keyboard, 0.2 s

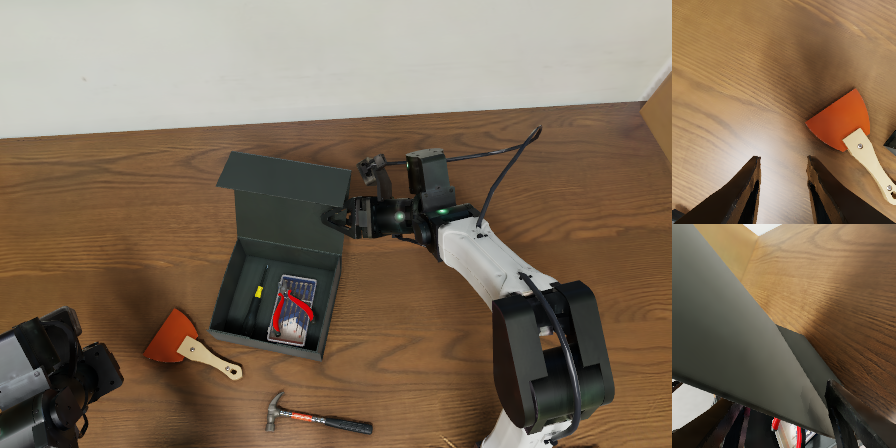R -3 707 377, -89 42 19, 46 76 46, 49. L -368 714 130, -24 87 43, 88 0 48, 28. Camera 870, 0 89 46, 100 0 0

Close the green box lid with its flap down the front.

R> a3 r33 s6 i8 q3 l2 L> x1
